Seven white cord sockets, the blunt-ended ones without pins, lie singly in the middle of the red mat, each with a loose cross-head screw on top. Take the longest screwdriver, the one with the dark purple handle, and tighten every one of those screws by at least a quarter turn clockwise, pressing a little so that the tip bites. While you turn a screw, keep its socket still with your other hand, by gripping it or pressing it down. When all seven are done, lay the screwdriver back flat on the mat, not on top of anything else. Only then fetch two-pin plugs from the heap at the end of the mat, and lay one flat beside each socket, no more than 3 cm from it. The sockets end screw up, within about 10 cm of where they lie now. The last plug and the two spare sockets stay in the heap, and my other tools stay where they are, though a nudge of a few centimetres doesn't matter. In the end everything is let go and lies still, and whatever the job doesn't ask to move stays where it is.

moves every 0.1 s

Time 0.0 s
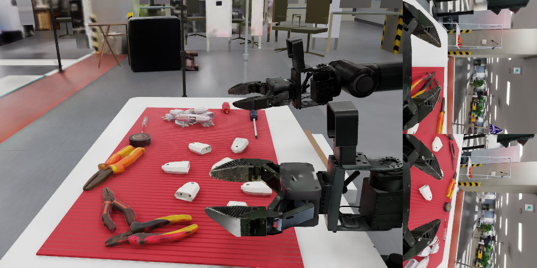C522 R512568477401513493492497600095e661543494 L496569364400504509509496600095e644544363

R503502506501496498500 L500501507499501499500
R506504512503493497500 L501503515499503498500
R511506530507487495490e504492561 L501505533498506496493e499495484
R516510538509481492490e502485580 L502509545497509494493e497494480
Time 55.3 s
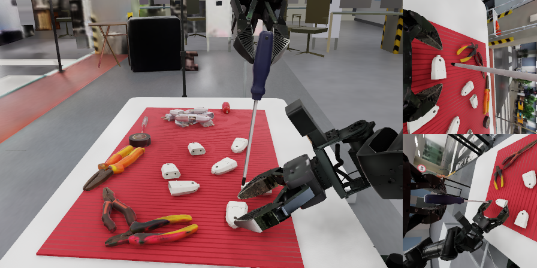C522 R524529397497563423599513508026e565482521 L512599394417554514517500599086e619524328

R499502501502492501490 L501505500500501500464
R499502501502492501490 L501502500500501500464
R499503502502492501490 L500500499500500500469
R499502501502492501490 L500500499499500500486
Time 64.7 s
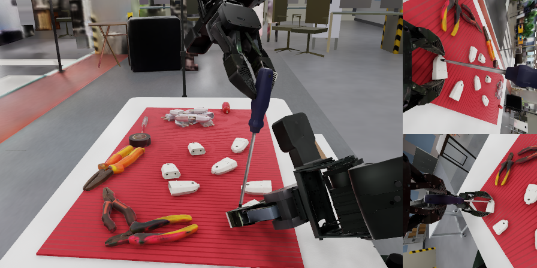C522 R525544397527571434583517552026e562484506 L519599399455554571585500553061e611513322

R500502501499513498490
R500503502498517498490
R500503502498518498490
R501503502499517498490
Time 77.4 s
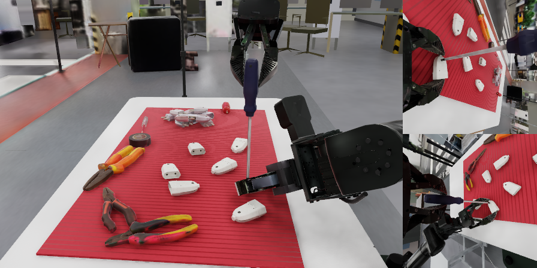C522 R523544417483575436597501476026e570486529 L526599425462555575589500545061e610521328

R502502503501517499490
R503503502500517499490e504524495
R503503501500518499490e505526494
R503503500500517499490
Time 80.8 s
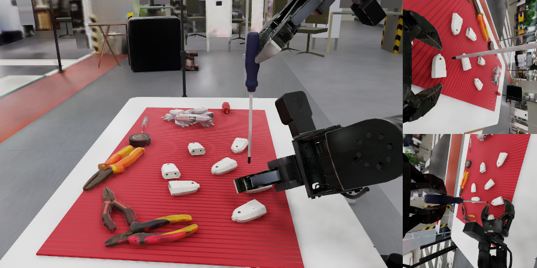C522 R523532419435576493512501401025e565496508 L527598425463555575589499545086e610520327

R499480505497502501490e495478508 L493470505500498501500
R501490523490507501490e504489532 L482476519500493501500
R501499541485512502490 L473488531500488501500
R505509552482515501490 L471494544502487501500
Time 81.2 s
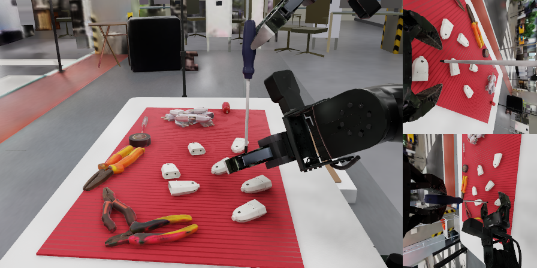C522 R523528432433573490498484401025e570495523 L519590433453555568582500557086e607523332

R507509552479515501490 L468498544502486501500
R507511554478516500490e547518559 L475500534501489500500
R507510554479516500490e553512555 L484500524500493500500
R507510554480516501490 L490500510500497500500
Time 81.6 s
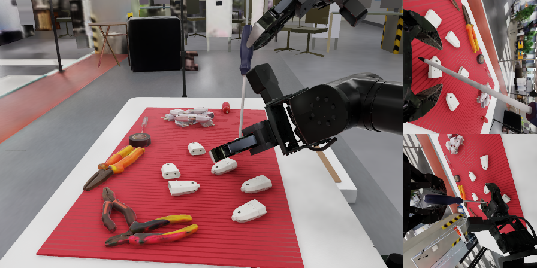C522 R525532454429568484476454414025e590502546 L510590446443555562574500568086e602531344

R506510555479516500490 L497499504
R507511556479516500490 L498500498
R506510557479517501490
R507512555480517500490
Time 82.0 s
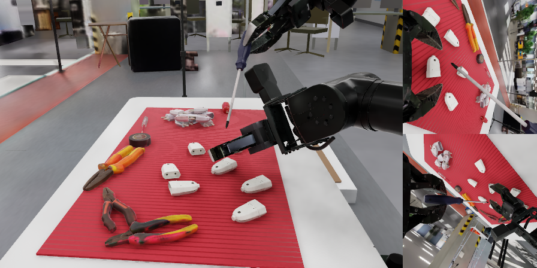C522 R526536477423561480459430442025e615497563 L510590446443555562574500568086e602532345

R507511556480517500490
R506510556480516500490
R506510557481516500490
R505511554482514497490
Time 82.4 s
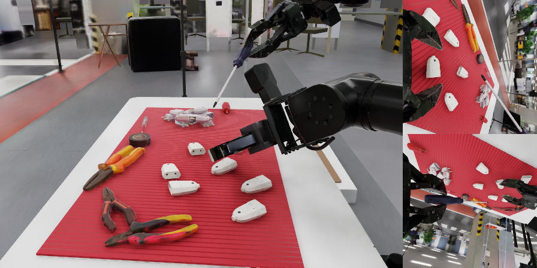C522 R529542499420557480447418477025e632478570 L510590446443555562574500568086e602531345

R506514552482512493490
R505520552482507485490e527446497
R506528551484501477490e516465496
R507533550484498475490
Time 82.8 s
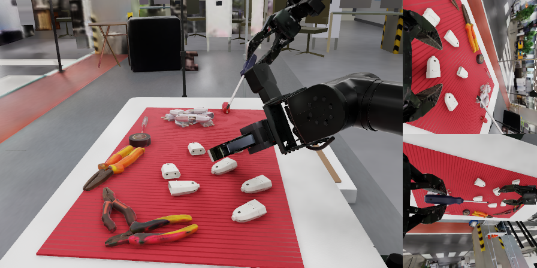C522 R535554515438571466424434501025e640463570 L510590446443554562574500568086e602531344

R507535550484498475490
R508538548485498474490
R508538546484498474490
R507538544483498474490
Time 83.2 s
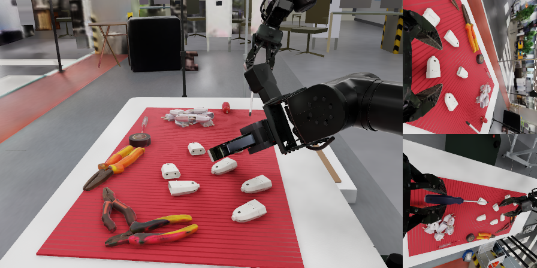C522 R542569532473578444404472507025e632476570 L510590446443554562574500568086e602531344

R507539545484499473490
R502537534488500480490
R498535524491501488490
R498527513495501495490
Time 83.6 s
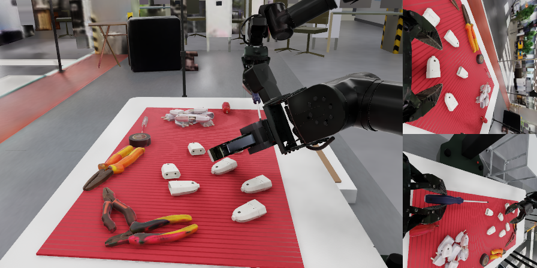C522 R545584544496572431400500506025e616499563 L510590446443554562574500568086e602531344

R496521506
R497509502
R498502500
R498499501
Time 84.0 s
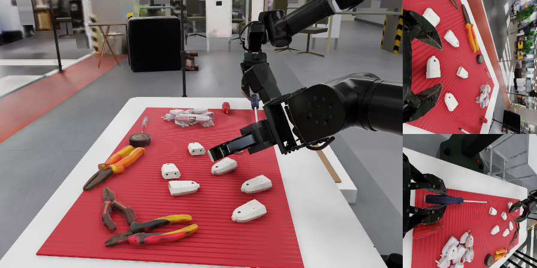C522 R544588545495572431400500508025e613504560 L510590446443554562574500568086e602531344

R498499500
R498499499
R498499499
hold
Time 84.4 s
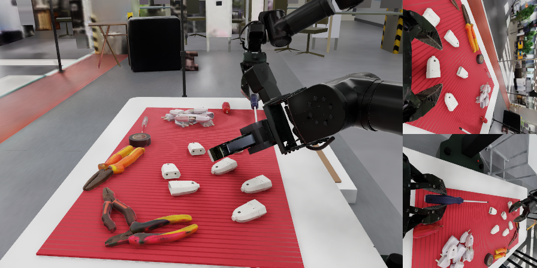C522 R544588545495572430400500508025e613504559 L510590446443554562574500568086e602531344

hold
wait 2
R500506500
R500512500
R501509499
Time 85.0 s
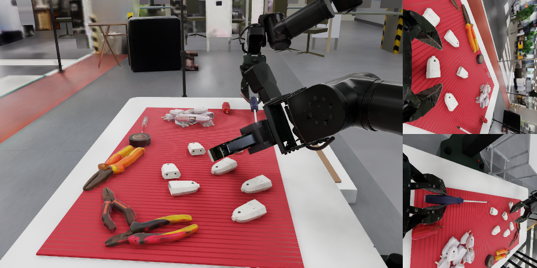C522 R544590545495572430400500507025e611506558 L510590446443554562574500568086e602531344

R500508500
R500509501
R500509500
R500507501
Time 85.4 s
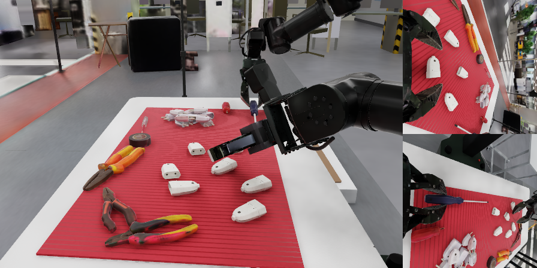C522 R544594545495572430400500507025e608509555 L510590446443554562574500568086e602531344

R500507501
R500507501
R499507501
R499504501
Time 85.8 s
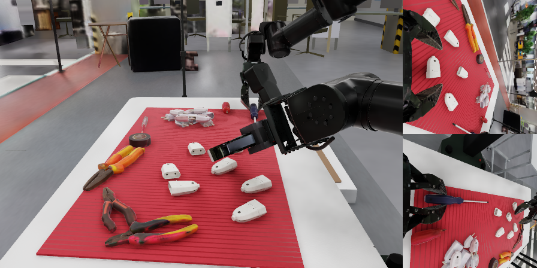C522 R544597545495572430400500507025e605512551 L510590446443554562574500568086e602531344

R499501501500501500525
R500500501500500500525
R500500501500500500522
R499500500500501500510e502499502
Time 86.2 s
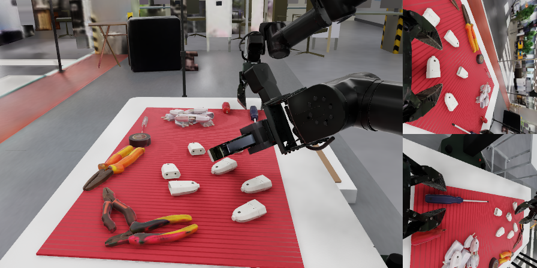C522 R544597545495571430400500507048e604512551 L510590446443554562574500568086e602531344

Re504498503
R503501501
hold
hold
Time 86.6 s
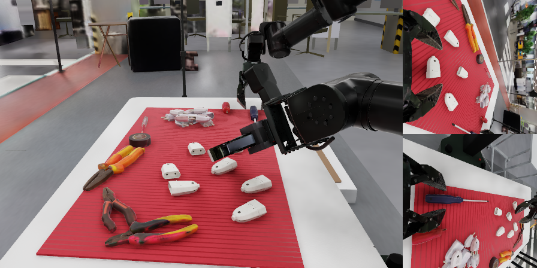C522 R544597545495572430400500508049e605512551 L510590446443554562574500568086e602531344

hold
hold
hold
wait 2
R500503501502500499500
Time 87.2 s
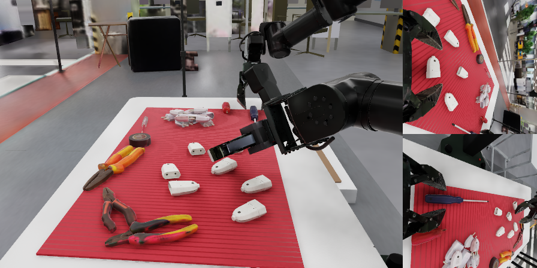C522 R544597545495572431400500508049e606511552 L510590446443554562574500568086e602531344

R500506500504500499500
R502506499505499500500e514490513
R503506499505499500500
R503504498503499499460
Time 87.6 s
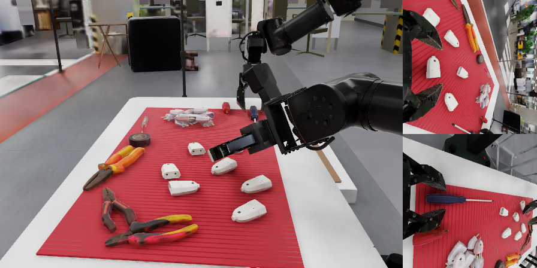C522 R544599545495576436400500508045e610508556 L510590446443554562574500568086e602531344

R502501498501499499460
R501500500500500500460
R500500501500500500475
R500500500500500500475
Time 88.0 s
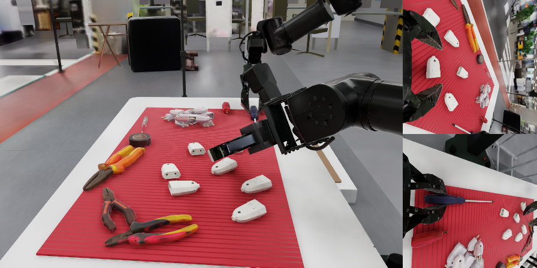C522 R544600545495577436400501508025e610508556 L510590446443554562574500568086e602531344

R500500500500500500475
R499497499
R500494499
R500485500
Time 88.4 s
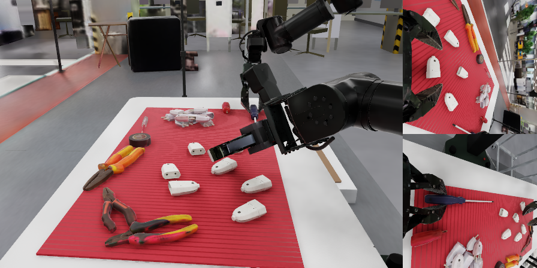C522 R544598545495577436400501508025e612506558 L510590446443554562574500568086e602531344

R500479501
R499477500
R499477499
R499482499
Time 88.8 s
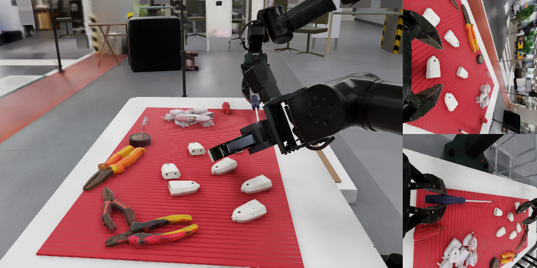C522 R545590545496577436400501508025e616500562 L510590446443554562574500568086e602531344

R498487499
R498494499
R498497500
R499498500
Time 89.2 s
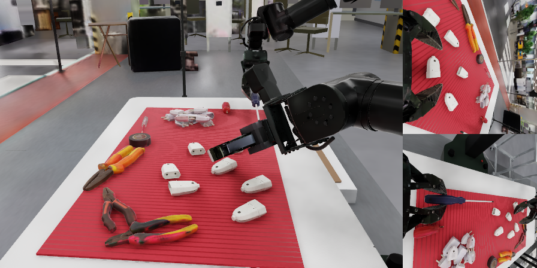C522 R545588545496577436400501508025e617498563 L510590446443554562574500568086e602531344

R499498500
R499498501
R499499501
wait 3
R497493497502500504490
R494486493504501509490
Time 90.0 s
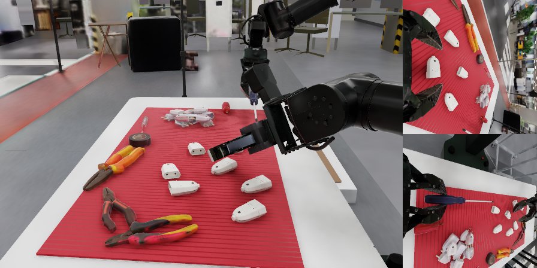C522 R543585544491578438401495509025e620494565 L510590446443554562574500568086e602531344

R491471486507502516490
R489460479510502522490
R489452474512501525490
R489452471512502525490
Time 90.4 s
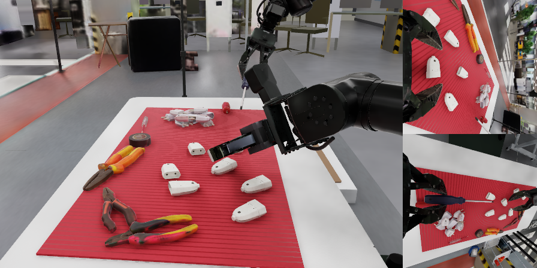C522 R536571539464579450407465512025e632476571 L510590446443554562574500568086e602531344

R488452470511502525490
R489453470511502525490
R488452471512502525490
R488451470512502526490
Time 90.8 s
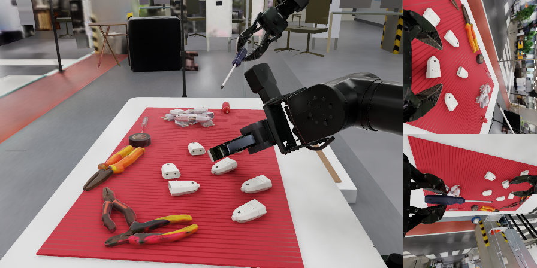C522 R527547529429563469432427506026e642459569 L510590446443554562574500568086e602531344

R487451470511502526490
R488452469511502525490e498495499
R488460467511496524490e491504502
R491469463512490522490
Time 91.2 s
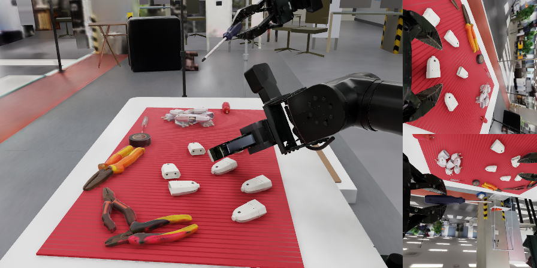C522 R522529519411539477461408492026e643456569 L510590446443554562574500568086e602531344

R493485465512483519490
R495495460513476516490
R494502468514475515490
R494500467514474515490
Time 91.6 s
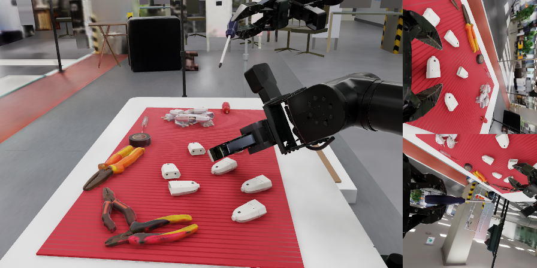C522 R519525500416521450498407464026e637465570 L510590446443554562574500568086e602531344

R492500470515475516490
R491498469515475516490
R491498468514475516490
R489494468514475517490
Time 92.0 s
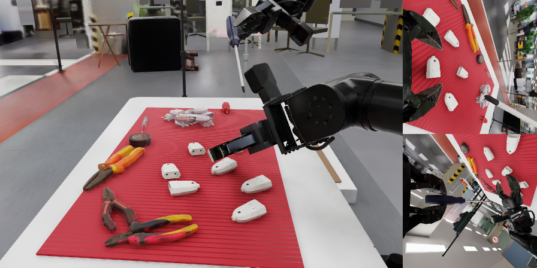C522 R518526485438519424536420451026e629479570 L510590446443554562574500568086e602531344

R489494468514474517490
R488491468514474517490
R488491468513475517490
R489490466513474517490
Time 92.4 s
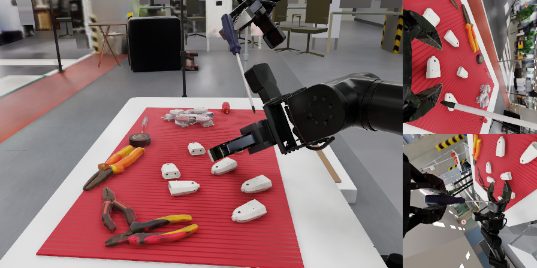C522 R516525471467526409571444458025e613493563 L510590446443554562574500568086e602531344

R490493465514474516490
R490493463514474517490e447509470
R491495463514474516490e448502467
R493495462513473516490
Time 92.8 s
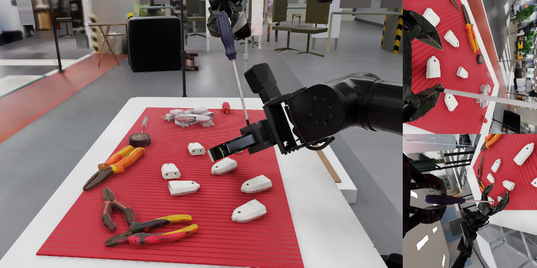C522 R513524457496541409594471483025e592496551 L510590446443554562574500568086e602531344

R493496463514473516490
R493498464515473516490
R494498465515474515490
R494499466514475514490
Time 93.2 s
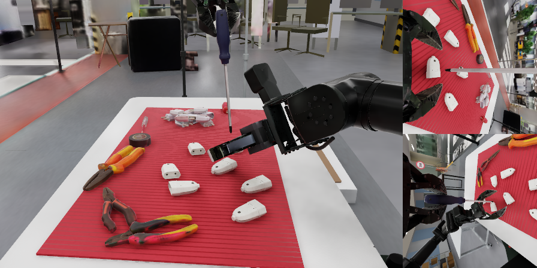C522 R511523443518561423598493518025e574489535 L510590446443554562574500568086e602531344

R495499475510482511490
R496500484507489507490
R498501495504495503490e493487491
R500500497e497490498
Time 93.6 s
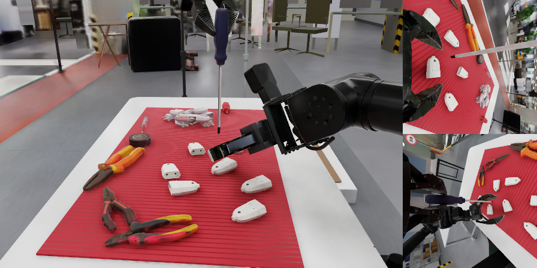C522 R510523436523568431595500532025e568484526 L510590446443554562574500568086e602531344

R499502502
R499502501
hold
hold
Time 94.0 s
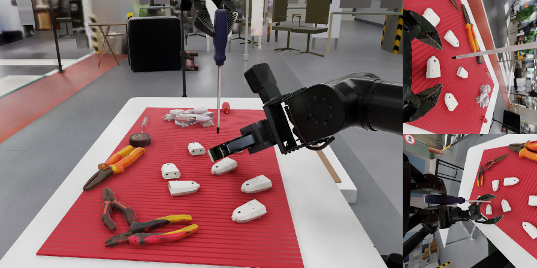C522 R510523437523569431595499532025e568483526 L510590446443554562574500568086e602532345

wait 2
L500508500
L500516500
L502521502
L504520502
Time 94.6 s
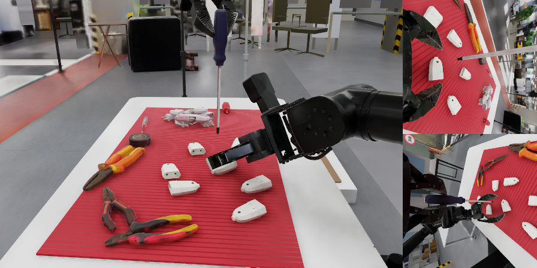C522 R510523437523569431595500532025e568483526 L509596445443554562574500568086e602533346

Re500490502 L503515502
Re500489503 L503511502
R499507504 L502506502500500500464
R500513501 L502503502500500500464
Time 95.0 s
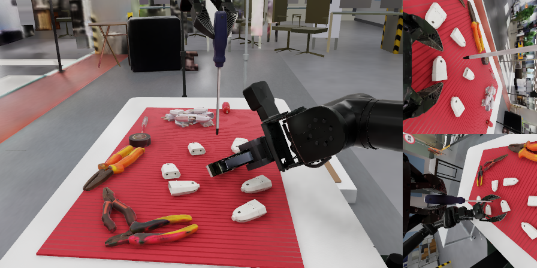C522 R510525437523569432595500532025e568481526 L509599445443554561573501568072e603533347

R501516500 L502501503500500500469
R501516500 L502501502500500500486
R500515500e500497501 L503501502500503499490
R500515500501501500490e500496501 L503501501500505500490
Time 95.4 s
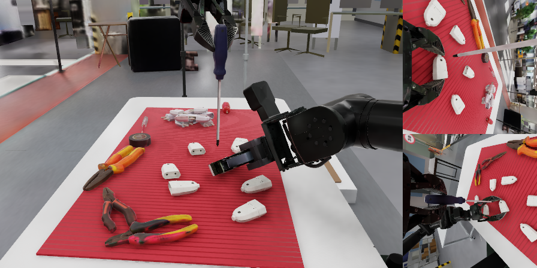C522 R510531437523569432595500532025e568483526 L510599446445554563575500566061e602533347

R500516502 L501501498500511500490
R501515500 L501501497500516500490
R501516500 L499501494499516501490
R500516500 L500501494499516501490
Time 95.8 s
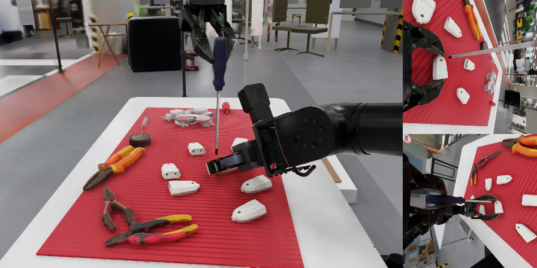C522 R510537437522570432595500531025e568485526 L512599447461554575588499547061e598530346

R501513499 L499501495499511500490
R501510498 L497501496499506500490
R501504498e498494499 L498501498499503501490
R501501498e498492500 L498501498
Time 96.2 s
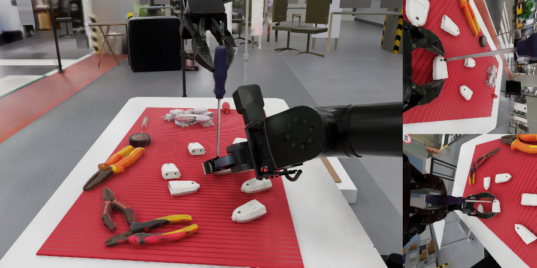C522 R510541437523570432595499531025e568486526 L512599446467554578592500539061e595528346

hold
hold
hold
hold
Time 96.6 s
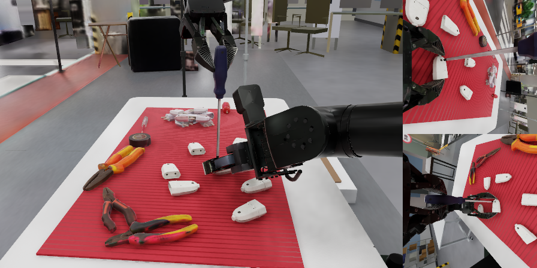C522 R510541437523570432595499531025e568485526 L512599446467554578592500539061e595528346

hold
hold
hold
hold
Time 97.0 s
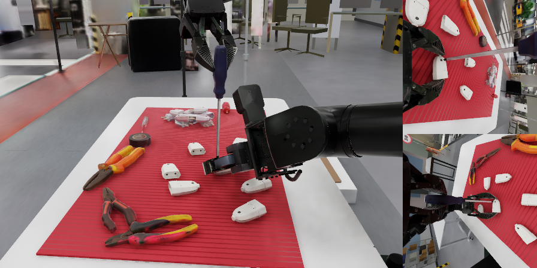C522 R510540437523570432595499531025e568485526 L512599446467554578592500539061e595528346

R500502500500499500490
R500503500
R501504499
R502504498
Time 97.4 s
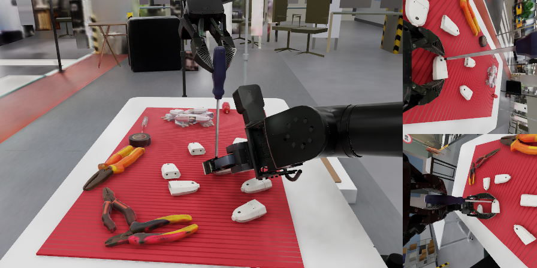C522 R510541437523570432595500531025e568485526 L512599446467554578592500539061e595528346

R501503499
R501501499
R501501498
R502501498
R502501498
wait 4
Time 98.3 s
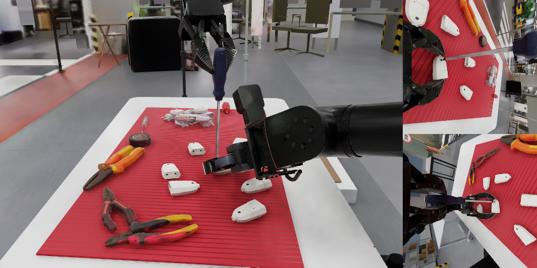C522 R510542437523570432595500532025e568485526 L512599446467554578592500539061e595528346

R501502500
R501504501
R501505501
R500504501
R500503501
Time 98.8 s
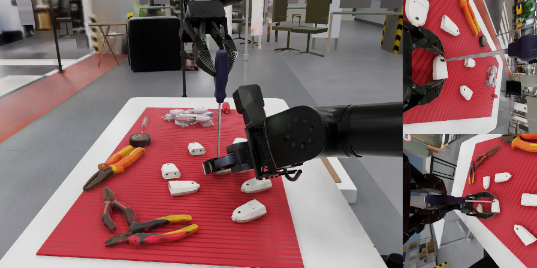C522 R511543436524570432595500533026e568486526 L512599446467554578592500539061e595528346

R499503502
R499503502
R499502502
R499502502
R499502502
R499502502
R499502502
R500502502
R500502502
R500502501
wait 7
R500502501500503500490
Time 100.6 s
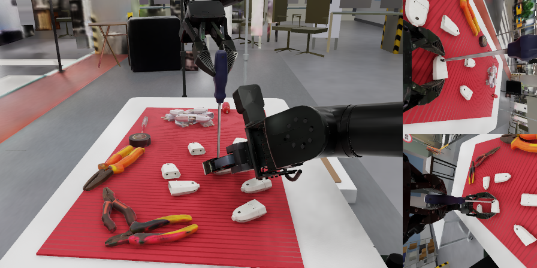C522 R510543437522570432595500531026e569486527 L512599446467554578592500539061e595528346

R499503502500507500490
R499504502501513500490
R500504502501518499490
R502503502501518499490
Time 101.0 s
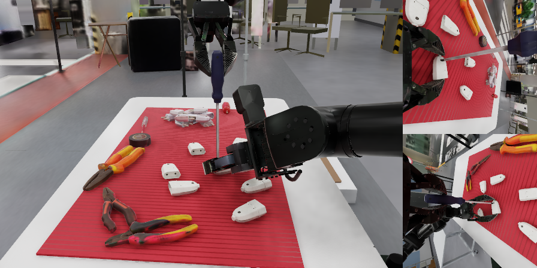C522 R508543437507569428600500509026e572486533 L512599446467554578592500539061e595528346

R503503501501517499490
R504503500500517499490
R504503501500518499490
R504503501500518499490
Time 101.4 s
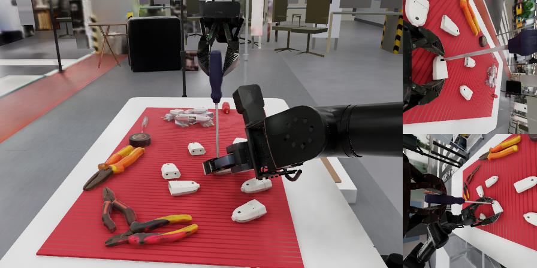C522 R508543437486569429598500481026e577487540 L512599446467554578592500539061e595528346

R504503500501517499490
R504503500501517499490
R504503501500517499490
R504503501500518499490
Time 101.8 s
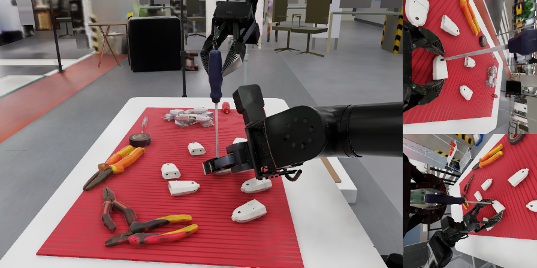C522 R507543438470569435591501458026e579490541 L512599446467554578592500539061e595528346

R504503501500518498490
R504503500500517498490
R504503499500517499490
R504503498500517499490
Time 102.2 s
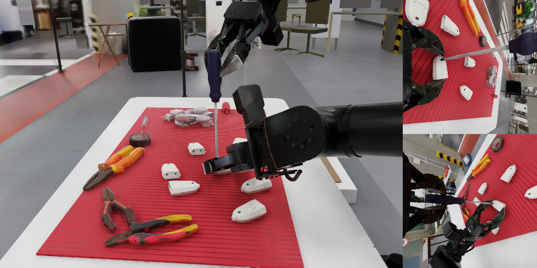C522 R506543439450569448573501432026e580497540 L512599446467554578592500539061e595528346

R504503498500517499490
R504503498500517499490
R504503498499517499490
R504503498499517499490
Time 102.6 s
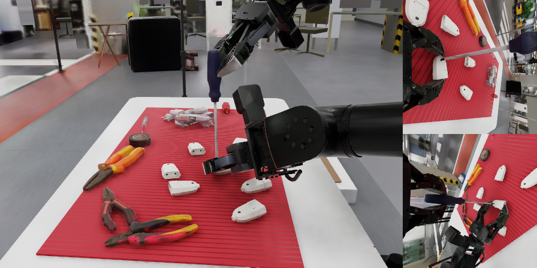C522 R506543440439569461554501416026e581503536 L512599446467554578592500539061e595528346

R504503498500517498490
R505503497500517498490
R505503497499517499490e501521479
R505503497499517499490e501522477
